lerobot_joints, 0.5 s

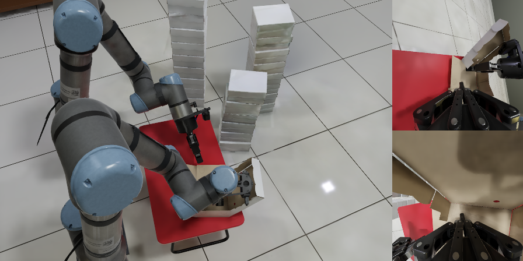R joints -78 -103 -139 -17 109 31, 427 -206 15, 11 36 -93, -27 -89 -37, 1. L joints -92 -108 -141 -9 43 -1, 396 -93 57, 12 -74 -66, -16 -67 72, 0. Camera 189 -703 1088, 18 57 -80, 95 -31 0
{"right_j1.pos": -78.1, "right_j2.pos": -102.8, "right_j3.pos": -139.1, "right_j4.pos": -16.9, "right_j5.pos": 109.2, "right_j6.pos": 30.7, "right_grip.pos": 1, "left_j1.pos": -91.7, "left_j2.pos": -107.8, "left_j3.pos": -141.1, "left_j4.pos": -9.5, "left_j5.pos": 42.6, "left_j6.pos": -0.9, "left_grip.pos": 0}

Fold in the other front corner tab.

{"right_j1.pos": -78.1, "right_j2.pos": -102.8, "right_j3.pos": -139.1, "right_j4.pos": -16.9, "right_j5.pos": 109.2, "right_j6.pos": 30.7, "right_grip.pos": 0, "left_j1.pos": -88.6, "left_j2.pos": -102.9, "left_j3.pos": -145.4, "left_j4.pos": -16.1, "left_j5.pos": 43.5, "left_j6.pos": 7.5, "left_grip.pos": 0}
